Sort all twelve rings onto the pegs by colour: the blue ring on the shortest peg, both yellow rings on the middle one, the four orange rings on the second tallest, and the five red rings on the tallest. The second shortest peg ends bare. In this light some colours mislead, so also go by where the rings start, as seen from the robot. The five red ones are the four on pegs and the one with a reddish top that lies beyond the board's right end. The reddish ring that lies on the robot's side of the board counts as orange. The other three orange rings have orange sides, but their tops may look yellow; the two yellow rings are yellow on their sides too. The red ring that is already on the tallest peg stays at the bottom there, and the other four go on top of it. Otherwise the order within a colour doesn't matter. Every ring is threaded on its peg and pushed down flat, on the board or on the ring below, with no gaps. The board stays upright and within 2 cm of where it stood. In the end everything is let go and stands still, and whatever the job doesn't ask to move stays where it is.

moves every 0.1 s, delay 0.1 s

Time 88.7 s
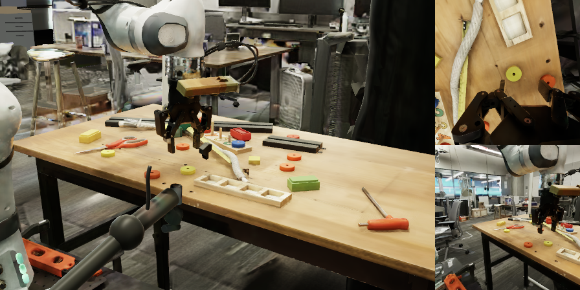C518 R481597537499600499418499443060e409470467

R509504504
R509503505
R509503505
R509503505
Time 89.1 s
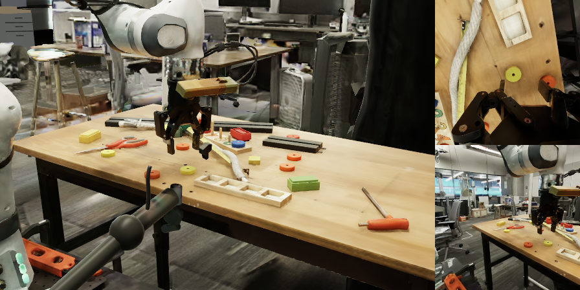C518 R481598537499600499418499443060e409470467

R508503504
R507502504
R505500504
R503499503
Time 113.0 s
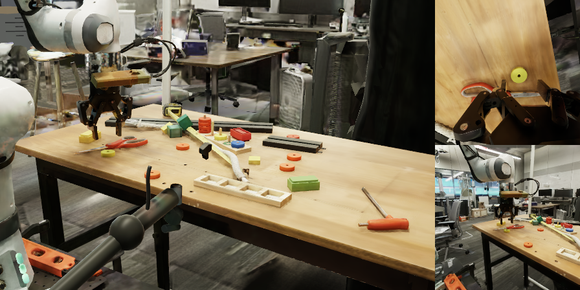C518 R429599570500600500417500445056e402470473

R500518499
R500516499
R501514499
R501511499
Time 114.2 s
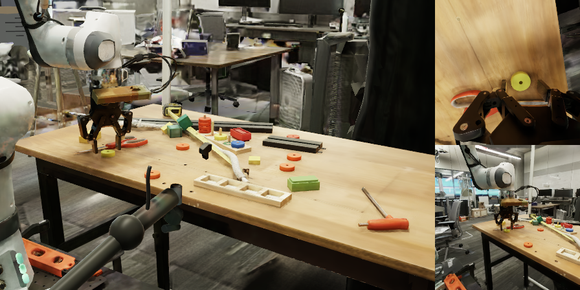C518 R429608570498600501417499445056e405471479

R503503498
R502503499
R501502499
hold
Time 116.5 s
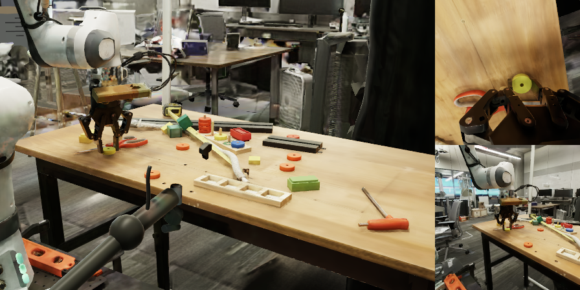C518 R430604570501600500417501444036e404471476

R522438505
R532455509
R538473511499499503490
R538487513498498503490
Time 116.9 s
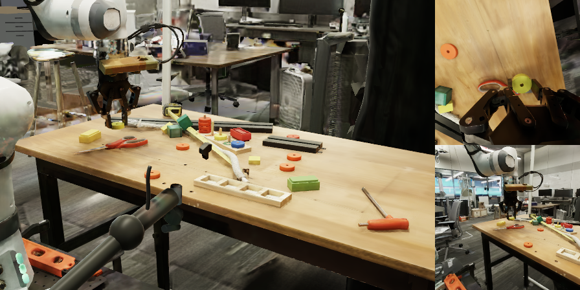C518 R437590572503600502416503446036e401470471

R540495515498498503490
R542499518497497503490
R544500520497497503490
R533499516497497503490
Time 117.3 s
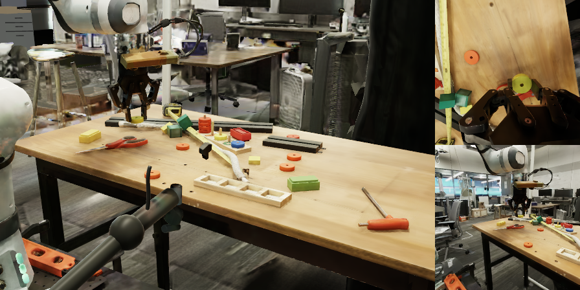C518 R450588576503600502416503447036e406471475

R534499517498497503490
R536498518498497503490
R541497519498497502490
R533497515498497502490
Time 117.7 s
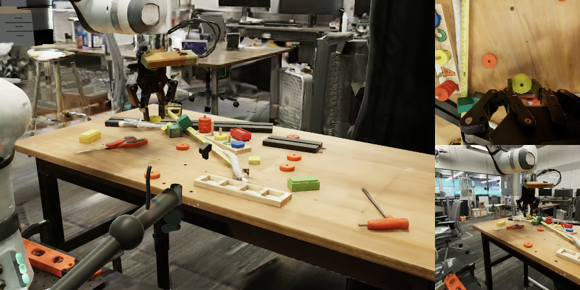C518 R460589580502600502415503447036e411473481

R534498516498497502490
R536498517498497502490
R541497519498497502490
R533497516498497503490
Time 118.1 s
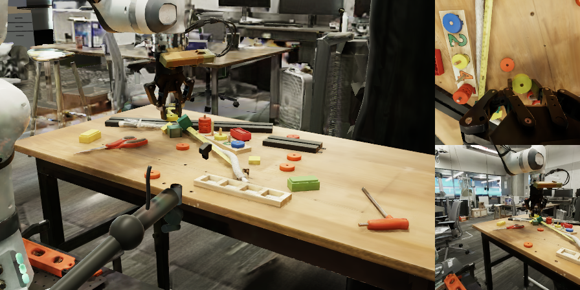C518 R471589584502600502415503447036e417476486

R535498517498497503490
R537498518498496503490
R542497520498496502490
R546498522498497502490
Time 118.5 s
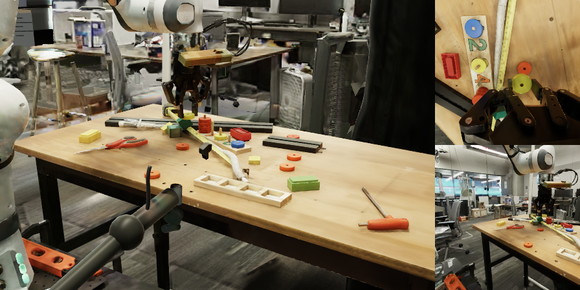C518 R482589588502600502415503447036e423480491

R546499522498497502490
R539500520498497503490
R533504518498496503490
R527507516499496503490
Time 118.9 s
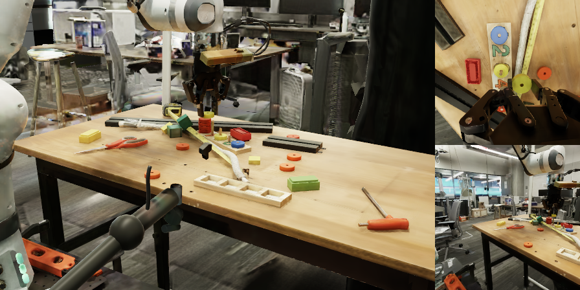C518 R495589593502600501415502447036e430486497

R522508515499496502490
R515506511499497502490
R509506508498497502490
R504506506498497502490
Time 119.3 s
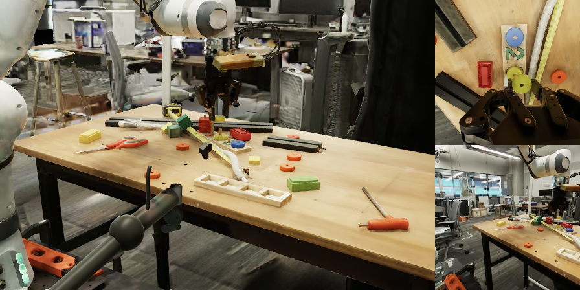C518 R502593596502600501415502447036e434492501

R502505505499497502490
R501505504499497502490
R501504503499497502490
R501504503500497501490
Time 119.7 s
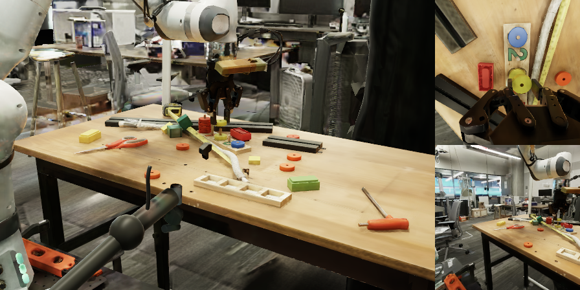C518 R502596596501600500415501447036e435494502

R501504503500497501490
R501503504500497501490
R502501504500497501490
R502498505501497501490
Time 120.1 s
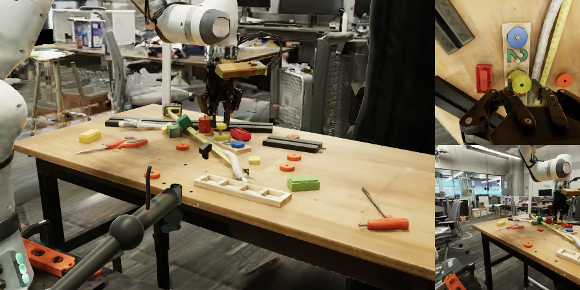C518 R502598596500600499415500447036e436494503

R502497505501497500490
R502496505501497500490
R502496505501496500490
R501497504500497501490
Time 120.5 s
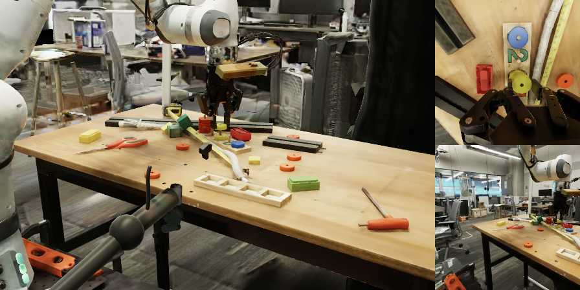C518 R503598596501600500416500446036e436495503

R500498503
R499500502
R497500500
R497500499
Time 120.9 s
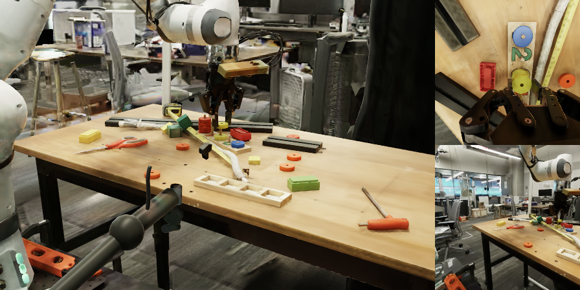C518 R503598597501600500417501444036e437495504

R497499499
R497499500
R497499500
R498499501
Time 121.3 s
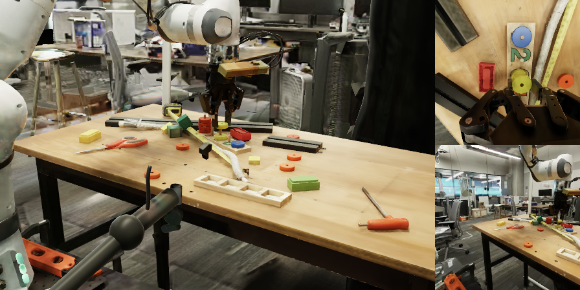C518 R503598597500600499417500444036e437496504

hold
hold
hold
hold
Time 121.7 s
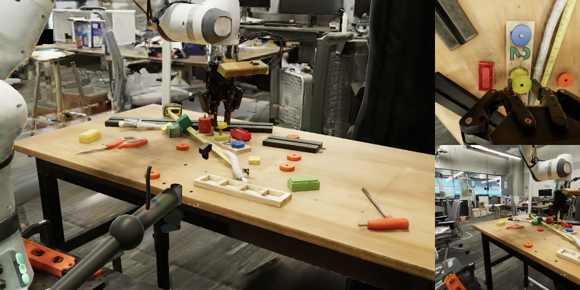C518 R503598597500600499417499444036e437496504

hold
R500502499
R500504499
R500505499
R500505499
R501504499
R501503500
R501503500
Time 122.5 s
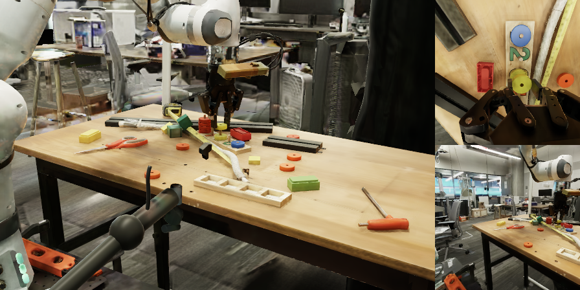C518 R503598597499600499417499444036e437496504

R501503500
R501503500
R501503501
R500502501
R500502501
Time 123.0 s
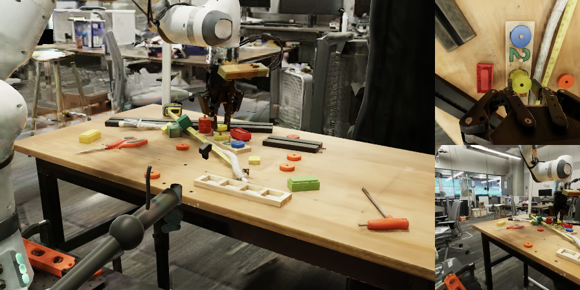C518 R503599597499600499417498444036e437496504

R500503501
R500504500
R499506498
R499508497
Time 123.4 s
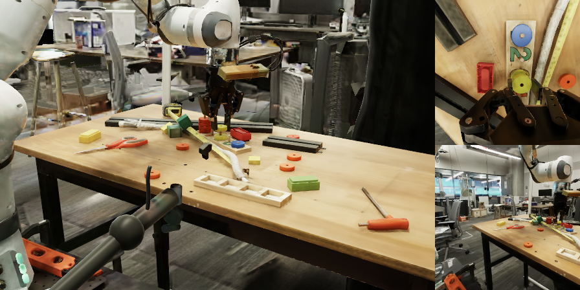C518 R503600597499600499417499444036e437496504

R499507497
R499508498
R499508499
R499507499
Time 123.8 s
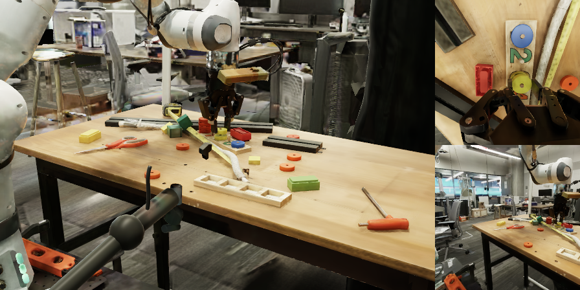C518 R503602597499600499417499444036e437497505

R499506499
R499505499
R499503499
R499503498
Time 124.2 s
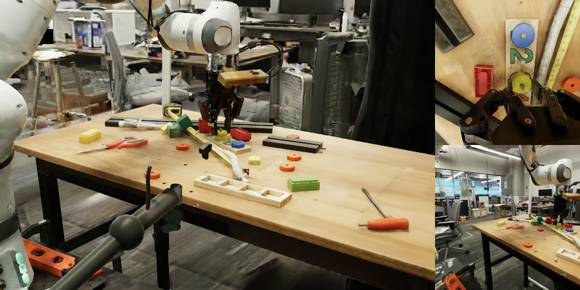C518 R503603597499600499417499444036e438497505

R499502498
R499502498
R499502498
R499502498
R499502498
R499502498
R499502498500500499515
R499502498500500499515
R499502498500500499515
R499500498500500500508
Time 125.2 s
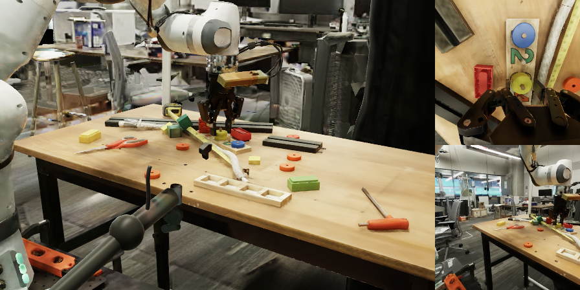C518 R503604597500600500417500444047e438497505

R500497499
R501495500
R501495500
R501495500
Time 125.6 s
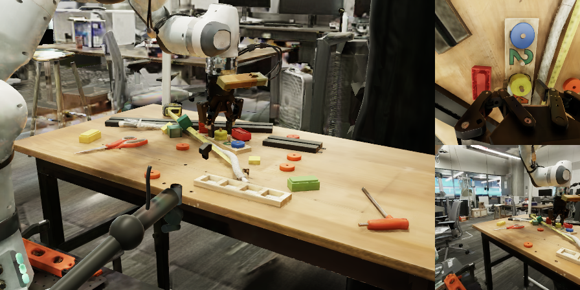C518 R502605597500600500417500444051e437497505

R500496500
R500498499
hold
R498493497
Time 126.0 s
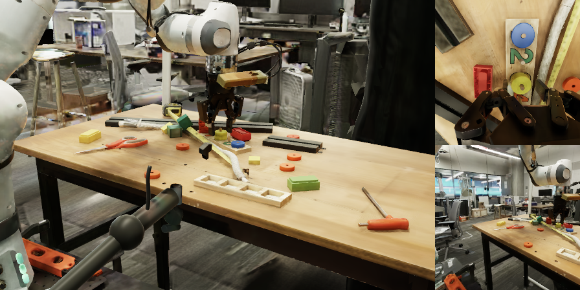C518 R503604597500600500417500444051e437496504

R498485496
R499470494
R500458491
R509457481499500501509
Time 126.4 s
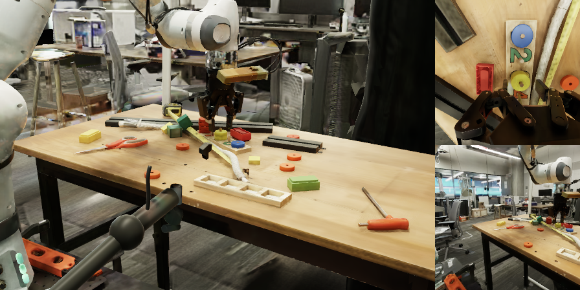C518 R503598596501600501417501444051e436494503

R517461472499500501509
R525476464499500501507
R528489460
R526499459
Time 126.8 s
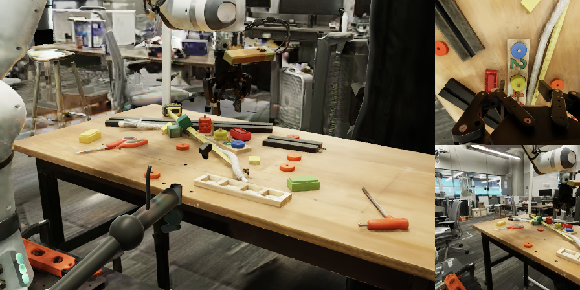C518 R509588590502600500417502445060e435491499

R524503459
R522503460
R522501461
R523500462
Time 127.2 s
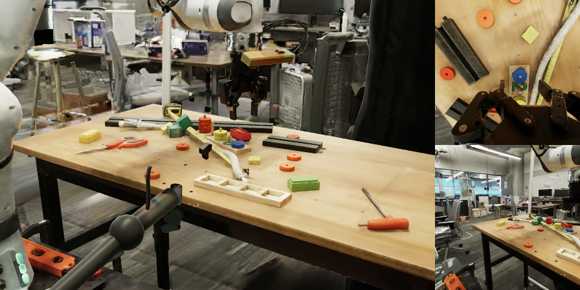C518 R519588577502600499417501445060e438489494

R523500463
R523500463
R524500463
R524501464
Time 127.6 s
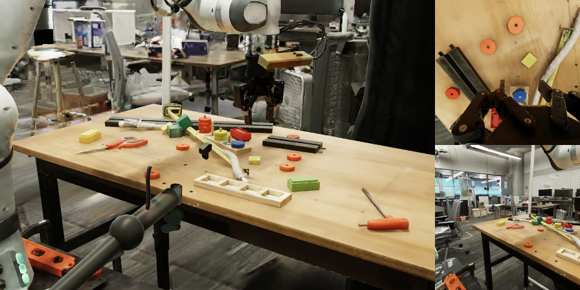C518 R528588565502600498417500445060e440488491

R524501464
R524504465
R522507468
R520508473
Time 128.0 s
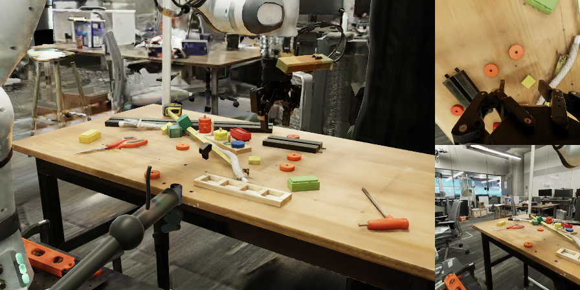C518 R537588553501600498417500445060e442488487

R513508484
R509513492
R506518498
R506521500
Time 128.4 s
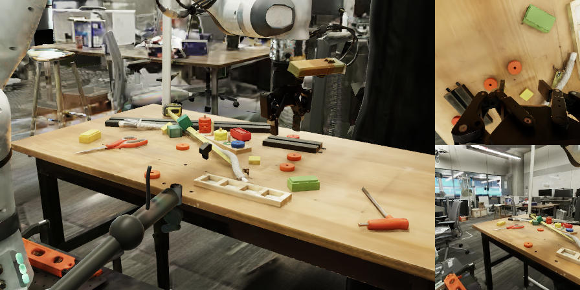C518 R541589545501600498417499445060e443488485

R506522500
R507520500
R506515501
R505514502
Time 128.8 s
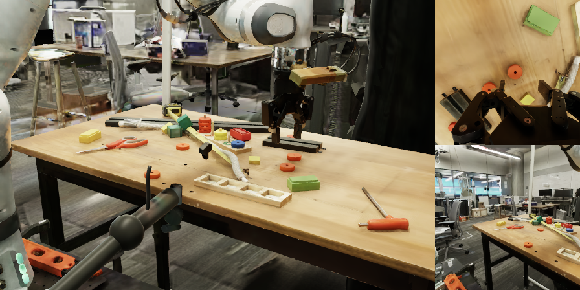C518 R542593544501600498417499444060e445489485

R504514504
R504515504
R503516504
R503514504
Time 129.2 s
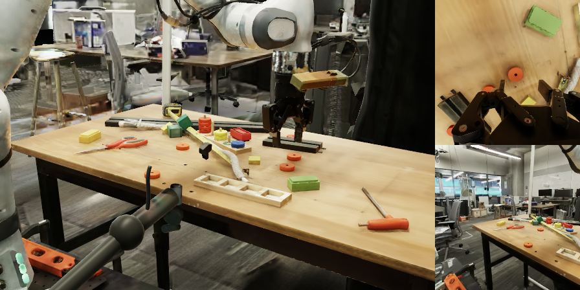C518 R542596544501600498417499444060e445490486

R503511504
R503508504
R504507505
R503506504
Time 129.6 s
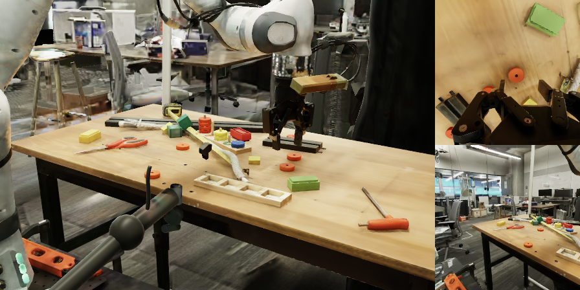C518 R542597544501600498417499444060e446491486

R502504503
R502502503
R501500503
R501499502
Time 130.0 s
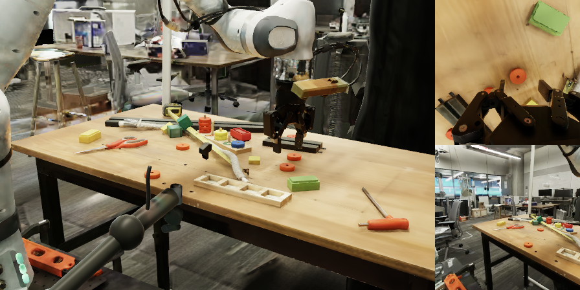C518 R543599544500600499417500444060e447491486

R501498502
R501499502
hold
hold
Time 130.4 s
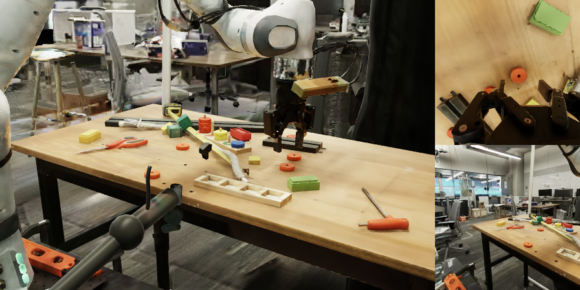C518 R543599545501600500417500444060e447491486

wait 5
R499505499
R498510499
R498516499
R499519499
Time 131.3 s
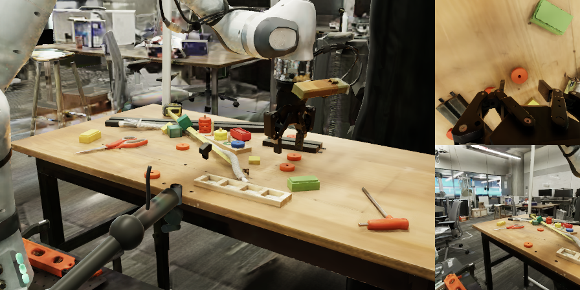C518 R543600545500600500417500444060e447492486

R500515499
R500514500
R500512500
R500510500
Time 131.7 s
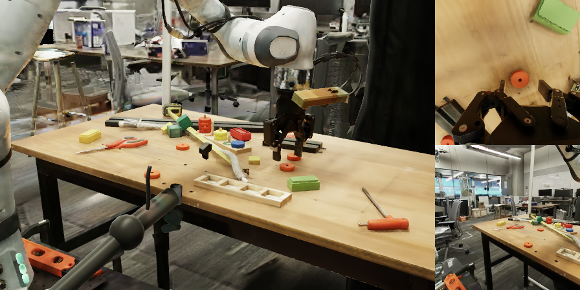C518 R543605545499600499417499444060e449494487

R500509500
R500509499
R499509499
R499508499
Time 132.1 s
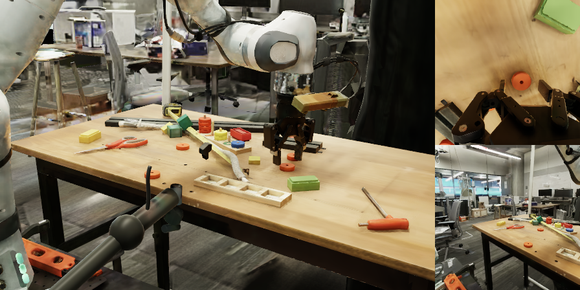C518 R543607545499600499417499444060e450495488

R499507499
R499506499
R499504499
R499503499
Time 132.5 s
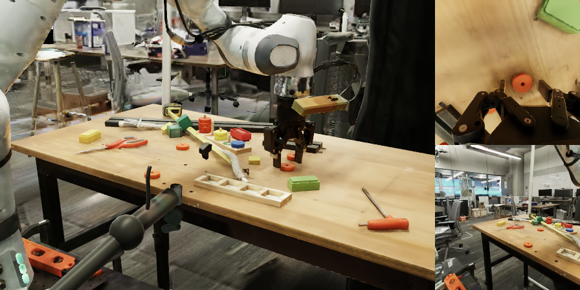C518 R543609545499600499417499444060e450495488

R499502499
R499501499
R498501498
R497500498
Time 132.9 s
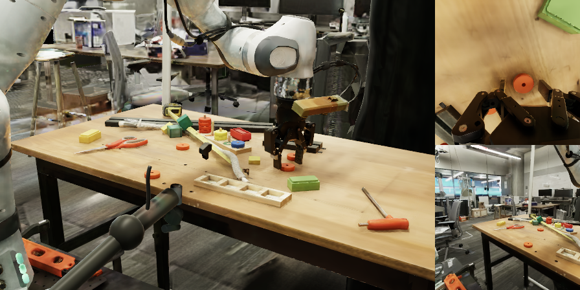C518 R543609545500600500417500444060e450496488

R497499498
R498498498
R498497498
R498496498
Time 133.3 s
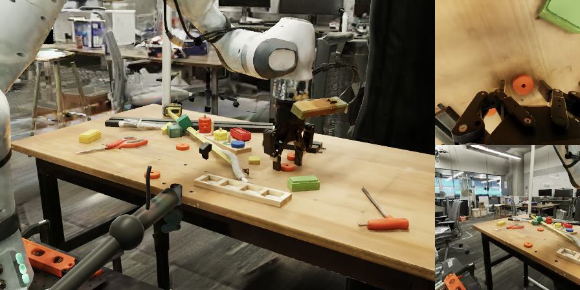C518 R543610545500600500417500444060e450495488

R499497499
R499498499
hold
hold
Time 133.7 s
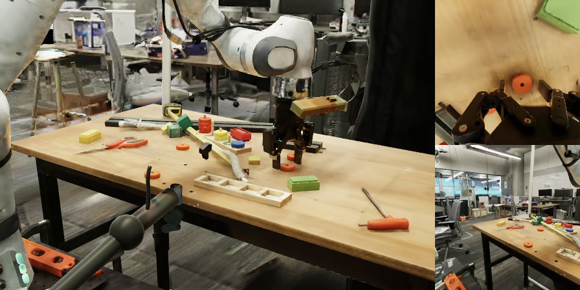C518 R543609545500600500417500444060e449495487

hold
hold
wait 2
R501500500500500500460
R501500500500500500460
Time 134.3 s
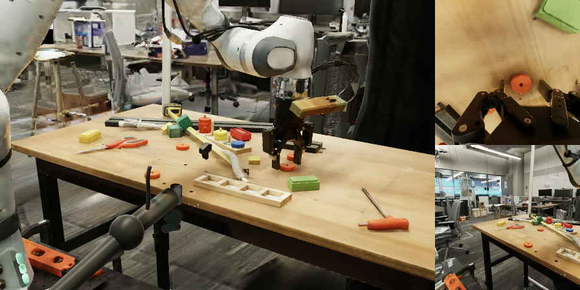C518 R542609545500600500417500444059e449495487

R501500500500500500460
R501500500500500500465
R501500500500500500474
R501500500500500500477
